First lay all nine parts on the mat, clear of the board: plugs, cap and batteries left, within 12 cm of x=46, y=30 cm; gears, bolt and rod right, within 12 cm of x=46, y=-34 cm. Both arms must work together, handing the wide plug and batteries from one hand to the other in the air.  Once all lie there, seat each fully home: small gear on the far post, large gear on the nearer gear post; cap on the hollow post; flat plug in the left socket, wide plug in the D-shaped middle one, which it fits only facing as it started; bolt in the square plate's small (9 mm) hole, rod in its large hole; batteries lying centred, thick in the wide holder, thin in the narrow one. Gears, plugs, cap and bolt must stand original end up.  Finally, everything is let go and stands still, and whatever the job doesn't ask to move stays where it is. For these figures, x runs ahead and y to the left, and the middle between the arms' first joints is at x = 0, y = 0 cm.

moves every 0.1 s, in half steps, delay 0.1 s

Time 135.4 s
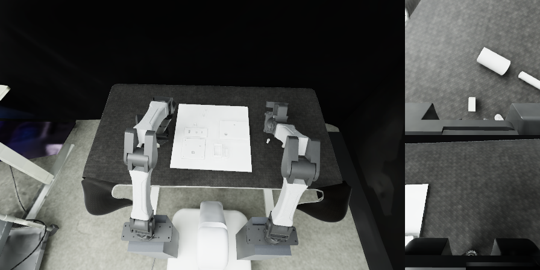C558 R581738405507574567599501489026 L445731384455588488475500597034

R499488510
R500486514506500499500
R500486514506500499500
R499482512
R499476512
R499472512
R499466512
R499448512506500499500
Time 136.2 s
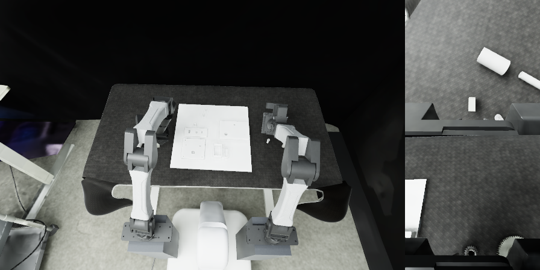C558 R581739404507575566599501489038 L445731384455588488475500597034

R500432516508500499500
R499422510506500499500
R498422500502500500500
R497440470492500501500
R495456454484502502500
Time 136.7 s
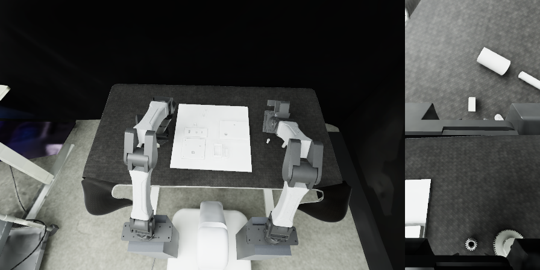C558 R580732400506579561599501489038 L445731384455588488475500597034

R495466456484502502500
R499476468488502501500
R500482478494502501500
R500486484496502500500
R500488484496502500500
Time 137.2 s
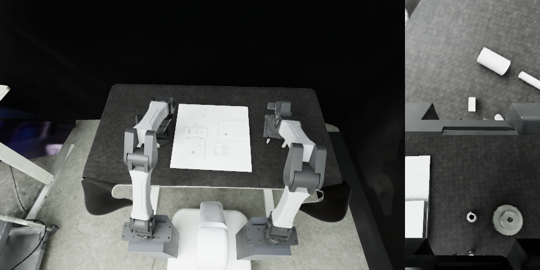C558 R579730390505587549599501489038 L445731384455588488475500597034

R500494482494502501500
R500496482494502501500
R500498484496502500500
R500498484496502500500
R500500480494502501500
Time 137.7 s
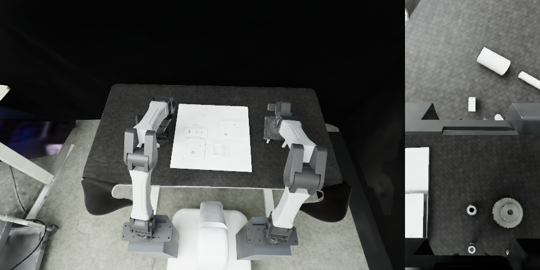C558 R579730387504589546599501489038 L445731384455588488475500597034

R500502480494502501500
R500500484
R501498490
R501496492
R501498494
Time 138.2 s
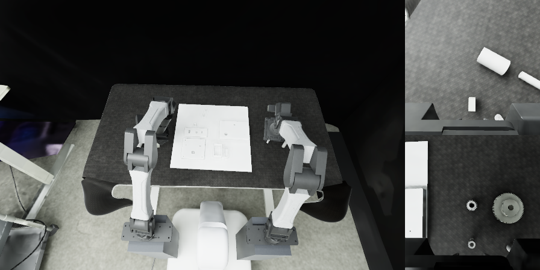C558 R578731385504590543599501489038 L445731384455588488475500597034

R501498494
R501498494
R502498496
hold
hold
hold
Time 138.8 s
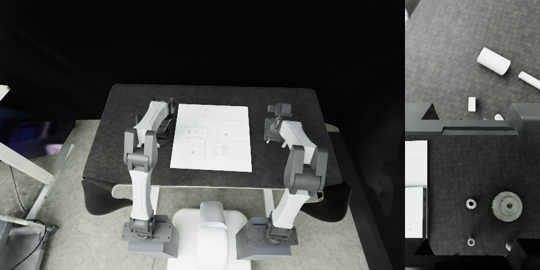C558 R579730384504590543599501489038 L445731384455588488475500597034

L488506497500502502500
L477514492
L479512488
L475506489500504502500
L471500495
L471496495
L475490497
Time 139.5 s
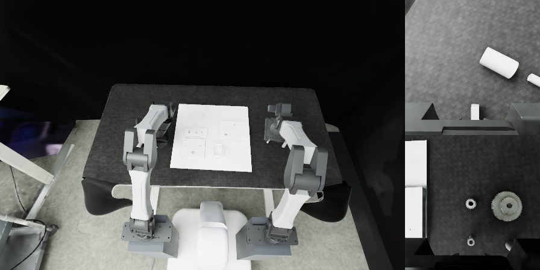C558 R579730384504590543599501488038 L443737382454588487476503597034

L480488500506502501500
L482490500
L482492500
L480494500
L482492500
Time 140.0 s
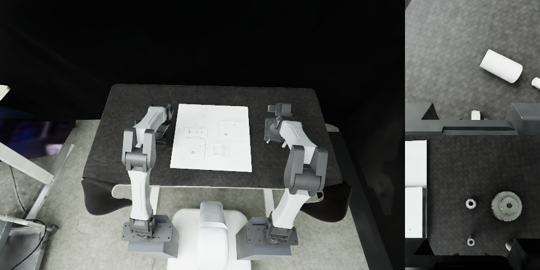C558 R579730384504590543599501488038 L441739381454588487477502597034

L484488500
L486484502
L486482502
L488482501
L488482501
L488482501
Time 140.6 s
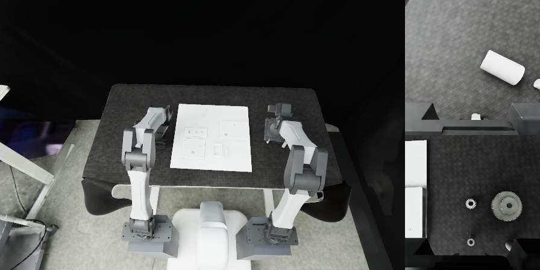C558 R579730384504590543599501488038 L441740381454588487477502597034

L488482503
L492488503
L498494500
hold
hold
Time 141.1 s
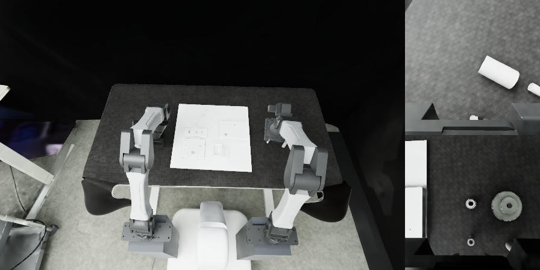C558 R579730384504590543599501488038 L439738382454588489477500597034

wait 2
L502500500500502500466
L500500500500500500466
L500500500500500500482
L500500502500500500491
L500500502500500500491
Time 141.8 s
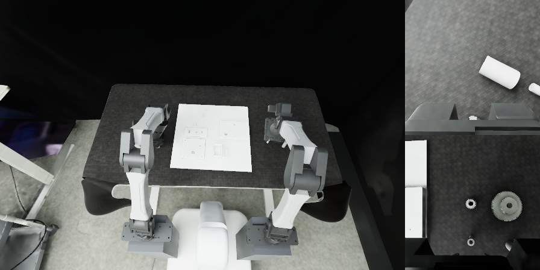C558 R579730384504590543599501488038 L439738381454588489478500597010

L500500502500500500491
L500488502
L500478500
L505468506
L507460509
L514456519506506499491
L518456520506512499491
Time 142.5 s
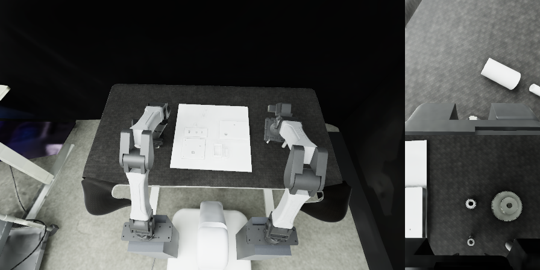C558 R579730384504590543599501488038 L439735380453588487478502597009

L526460521504528498491
L537462522504542498491
L547464525502550498491
L549464527502554498491
L549468527500556498491
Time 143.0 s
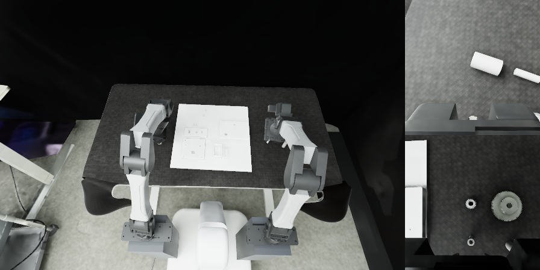C558 R579730384504590543599501488038 L444730383453588497496501600009

L551470527500556498491
L551470529502558498491
L553472528502558498491
L553474526500558498491
L555478524498558498491
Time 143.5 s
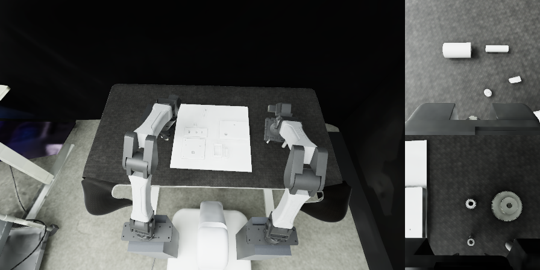C558 R579730384504590543599501488038 L453727387456589513530501595009

L559480526498558498491
L561484526498558496491
L563488525498558496491
L563494523496558496491
L563498523496558496491
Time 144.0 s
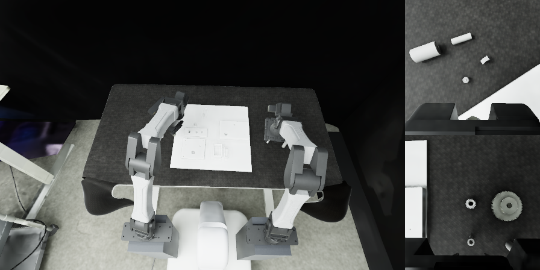C558 R579730384504590543599501488038 L462724392463589527560501580009

L565502523494558497491
L565510521494558499491
L565518523492560499491
L564530519490560501491
L564536519488560501491
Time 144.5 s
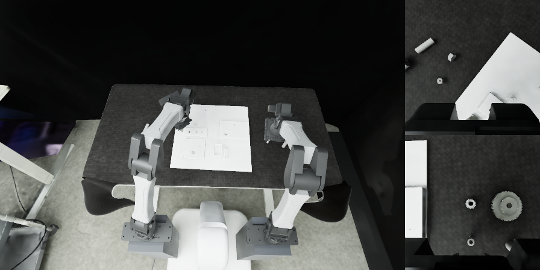C558 R579730384504590543599501488038 L472721396475589539584499555009

L564540517488560503491
L564540519488560501491
L564538519490558501491
L560538518490556501491
L550534513492544501491
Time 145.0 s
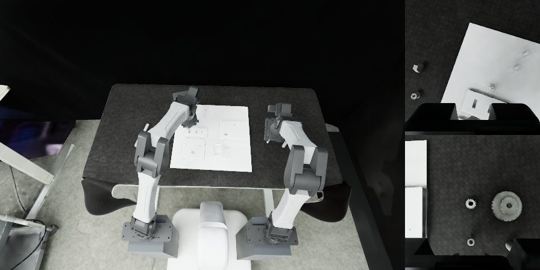C558 R579730384504590543599501488038 L482723400488590543597502524009

L545536511492540501491
L541536510492536501491
L539536510494532501491
L537536508494528499491
L533540506494522499491
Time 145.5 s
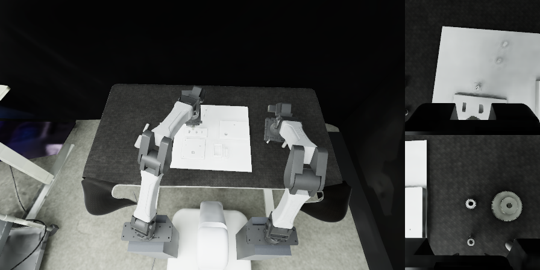C558 R579730384504590543599501488038 L487725401496590543600503503009

L529544505494514499491
L526548503494510499491
L522544502492506499491
L520544498492506501491
L518542496490506501491
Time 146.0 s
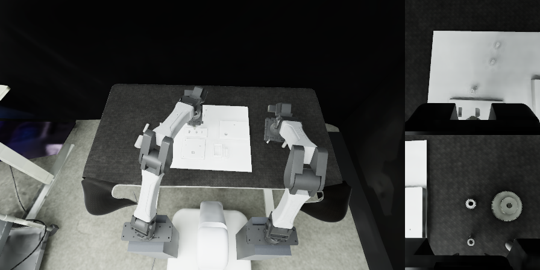C558 R579730384504590543599501488038 L488726403499590544600503497009

L518538496492506501491
L520536498492504499491
L520536496492504499491
L516530496494504499491
L510516497
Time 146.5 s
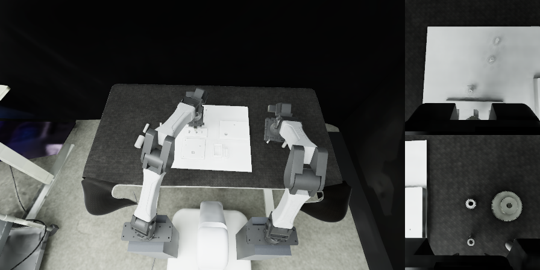C558 R579730384504590543599501488038 L490730402499591542600503496009

L504502502
hold
L500498504
L500498504
hold
L498500502
L496502504
L494506503500498502491
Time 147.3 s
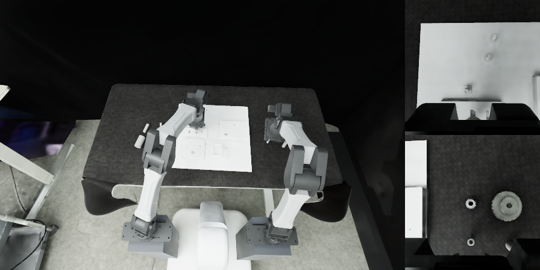C558 R579730384504590543599501488038 L491731402500591541600502495009

L494508503
L492510501
L494512501
L494512501498498502491
L492514497
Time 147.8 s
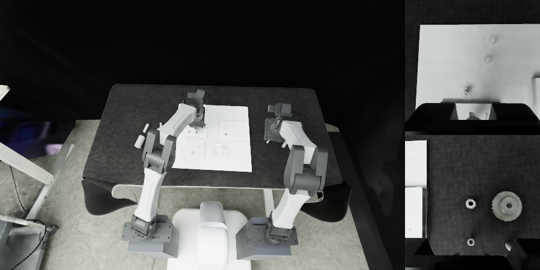C558 R579730384504590543599501488038 L491732403501591542600502495009

L492516497
L492514497496498504491
L492514497
L492514497
L492510499
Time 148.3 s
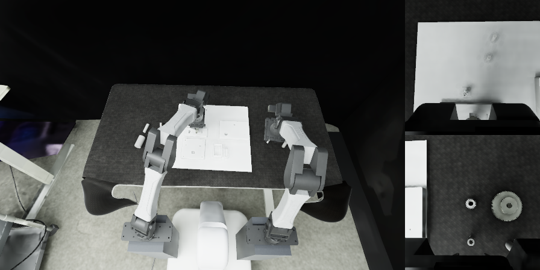C558 R579730384504590543599501488038 L491734403500591541600502495009

L492506499
L492506499
L492506499
L494506499
L494504499
L494504499
L496500498
L496500498
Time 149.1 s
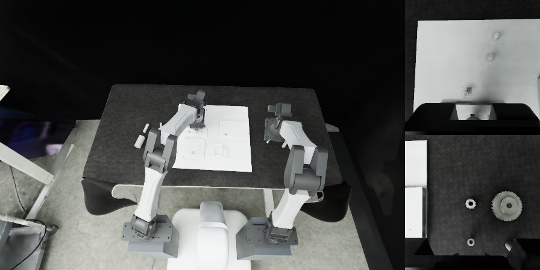C558 R579730384504590543599501488038 L490734403499591540600503495009

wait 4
L500502498
L500504498
L500504498
hold
L500504500
L502504502
L502504504
L503504506
L503502508502500500491
